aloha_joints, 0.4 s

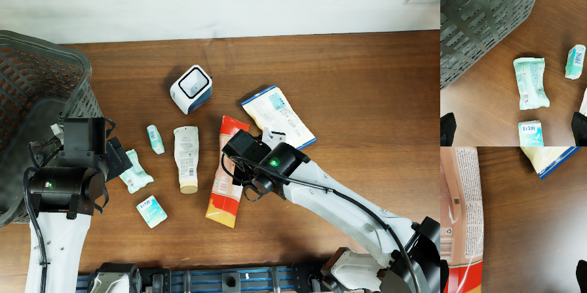R joints 43 85 65 -62 16 55, 236 -89 148, 29 -10 -95, -22 -97 4, 97. L joints -4 62 69 -69 -16 -29, 246 281 256, 45 25 -86, 48 -88 -1, 89. Camera 15 30 919, 36 -2 -93, -5 -100 0
[-0.074, 1.090, 1.197, -1.204, -0.281, -0.498, 0.93, 0.752, 1.484, 1.131, -1.085, 0.282, 0.966, 1.00]

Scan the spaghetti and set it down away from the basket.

[0.058, 0.963, 1.267, -1.216, -0.244, -0.295, 0.93, 0.843, 1.670, 1.245, -1.059, 0.252, 1.110, 1.00]
